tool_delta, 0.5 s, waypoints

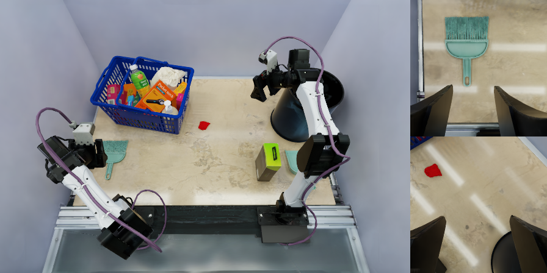R 223 714 617, -60 61 53, 66 0 75, 87. L -398 786 348, -1 71 71, 100 0 1, 55. Camera 978, 1 88 48, 100 -1 0

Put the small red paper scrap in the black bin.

R461382661512496487501 L500500500500500500499
